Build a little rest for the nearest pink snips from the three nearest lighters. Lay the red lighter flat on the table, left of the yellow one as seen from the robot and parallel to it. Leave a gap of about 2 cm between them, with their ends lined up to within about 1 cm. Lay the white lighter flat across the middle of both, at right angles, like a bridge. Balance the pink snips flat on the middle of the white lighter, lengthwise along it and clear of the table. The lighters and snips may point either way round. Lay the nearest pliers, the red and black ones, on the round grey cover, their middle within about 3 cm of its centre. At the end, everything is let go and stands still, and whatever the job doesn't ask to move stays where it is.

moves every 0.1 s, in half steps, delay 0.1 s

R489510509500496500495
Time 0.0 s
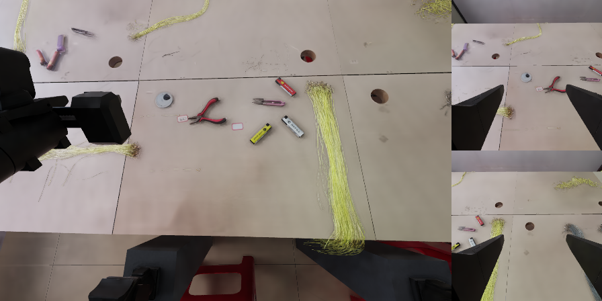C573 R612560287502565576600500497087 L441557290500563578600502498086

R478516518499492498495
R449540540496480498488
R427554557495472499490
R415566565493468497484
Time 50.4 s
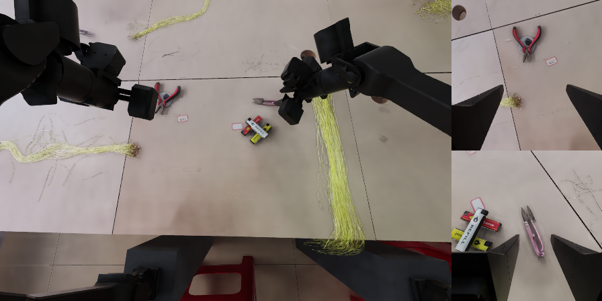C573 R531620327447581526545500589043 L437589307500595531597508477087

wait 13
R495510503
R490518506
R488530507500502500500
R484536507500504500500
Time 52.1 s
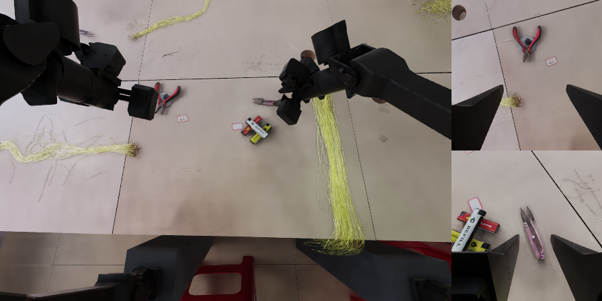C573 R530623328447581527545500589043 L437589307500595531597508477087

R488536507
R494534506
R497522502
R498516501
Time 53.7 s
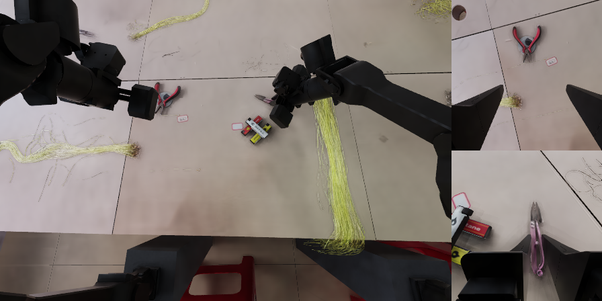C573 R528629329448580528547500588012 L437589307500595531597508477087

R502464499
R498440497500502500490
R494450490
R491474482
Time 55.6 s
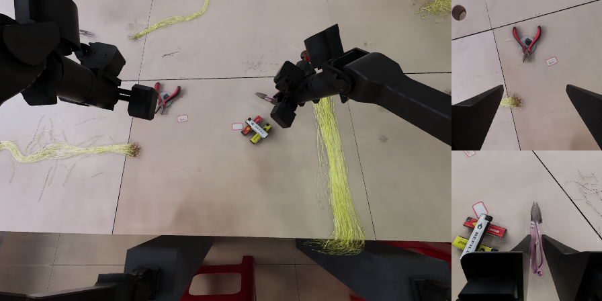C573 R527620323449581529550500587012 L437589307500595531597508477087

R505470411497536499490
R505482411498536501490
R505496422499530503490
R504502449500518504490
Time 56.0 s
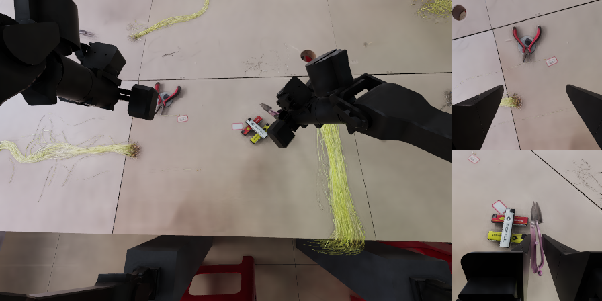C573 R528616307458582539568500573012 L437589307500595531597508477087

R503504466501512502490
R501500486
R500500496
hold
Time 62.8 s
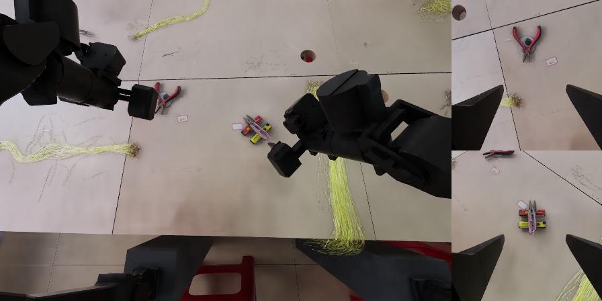C573 R526601291459581543572500569086 L437589307500595531597508477087

hold
hold
hold
hold
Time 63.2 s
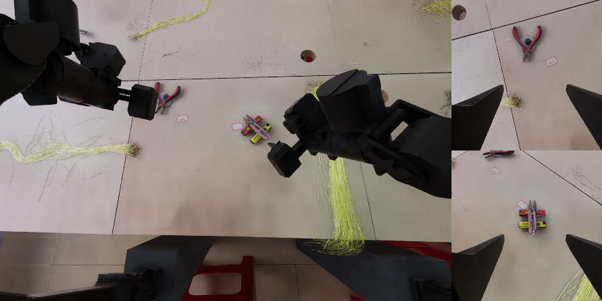C573 R526601291459581543572500569086 L437589307500595531597508477087

done
